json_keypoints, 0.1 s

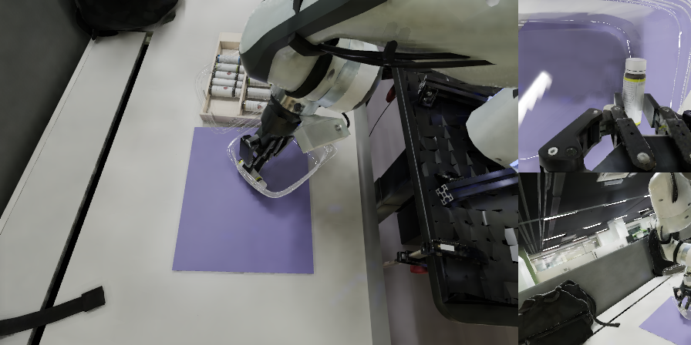R 486 66 27, 39 35 -85, 64 56 53, 30. Camera 452 351 566, 3 -45 -89, -100 -7 0
{"arm": {"points": [438.3, 23.3, 129.3, 469.8, 51.6, 14.3, 501.3, 79.6, 40.6]}}

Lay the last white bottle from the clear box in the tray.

{"arm": {"points": [439.2, 24.4, 129.0, 471.6, 53.5, 14.8, 501.2, 79.6, 39.3]}}
